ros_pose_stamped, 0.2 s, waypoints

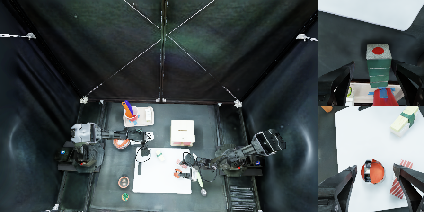R -74 -126 90, -4 78 -62, 95 -15 -26, 60. L 136 121 30, 22 4 -97, -28 96 -2, 60. Camera -225 9 1221, 46 0 -89, 2 -100 1
right_pose: {position: {x: -0.0741, y: -0.1257, z: 0.0895}, orientation: {x: -0.720, y: -0.540, z: -0.241, w: 0.362}}
right_gripper: {position: 0.0604}
left_pose: {position: {x: 0.1355, y: 0.1207, z: 0.0297}, orientation: {x: -0.140, y: 0.984, z: 0.007, w: 0.112}}
left_gripper: {position: 0.0604}

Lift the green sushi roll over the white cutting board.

right_pose: {position: {x: -0.0741, y: -0.1256, z: 0.0896}, orientation: {x: -0.720, y: -0.540, z: -0.241, w: 0.363}}
left_pose: {position: {x: 0.1385, y: 0.1293, z: 0.0212}, orientation: {x: -0.147, y: 0.982, z: 0.019, w: 0.113}}
